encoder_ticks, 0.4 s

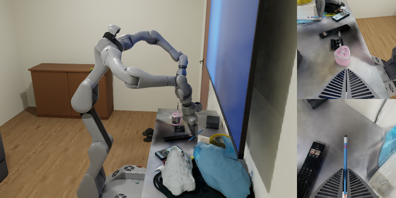R joints 15 -63 -75 -94 59 -62 20, 588 -285 88, 26 21 -94, 64 -77 0, 6. L joints -62 55 152 -80 -59 -25 -59, 475 188 179, -11 -66 -74, -99 17 0, 0. Base. Camera 452 -1831 887, -10 93 -34, 99 11 0
2224,1331,1189,980,2718,1338,2281,6,1347,2678,3773,1135,1373,1764,1375,0,0,0,2048

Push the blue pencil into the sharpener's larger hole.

2116,1137,1219,807,2822,1582,2189,0,1347,2678,3773,1135,1373,1764,1375,1,0,0,2048
